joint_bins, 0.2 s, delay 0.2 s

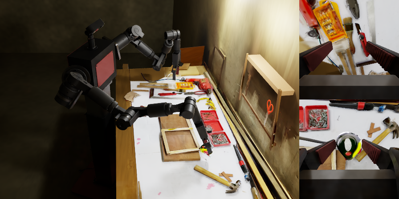R joints -29 73 108 -47 20 90 -24, 763 -238 121, 31 20 -93, 48 -88 -2, 71. L joints 50 71 -96 -114 -49 143 -50, 376 464 120, 2 -2 -100, 1 -100 2, 86. Camera 862 -1473 1265, -28 78 -56, 94 34 0

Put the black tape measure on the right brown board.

118 129 127 109 138 138 117 192 128 128 128 128 128 128 128 255
